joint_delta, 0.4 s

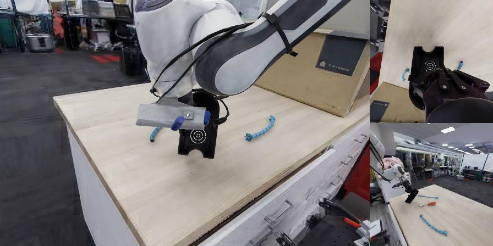R joints 6 16 29 -121 -42 124 107, 510 233 89, 22 -39 -89, 74 66 -11, 4. Camera 103 558 390, 69 -56 -47, -59 -80 9

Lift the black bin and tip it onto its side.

R605531480479307396741496
